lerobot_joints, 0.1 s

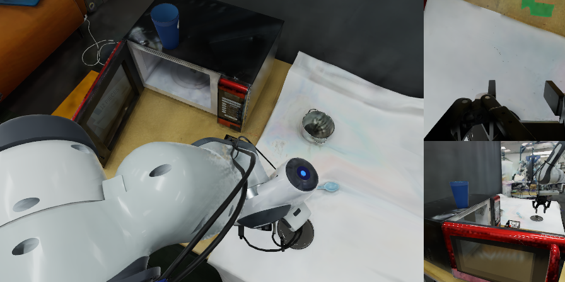R joints -27 39 2 -115 4 149 24, 524 -231 126, -5 9 -99, 81 58 1, 60. Camera 297 -242 955, 35 29 -89, 64 -77 0
{"j1.pos": -26.8, "j2.pos": 39.3, "j3.pos": 2.3, "j4.pos": -114.5, "j5.pos": 4.4, "j6.pos": 148.5, "j7.pos": 24.5, "grip.pos": 67}

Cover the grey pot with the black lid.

{"j1.pos": -28.7, "j2.pos": 46.9, "j3.pos": -0.1, "j4.pos": -100.6, "j5.pos": 3.8, "j6.pos": 144.3, "j7.pos": 23.7, "grip.pos": 68}
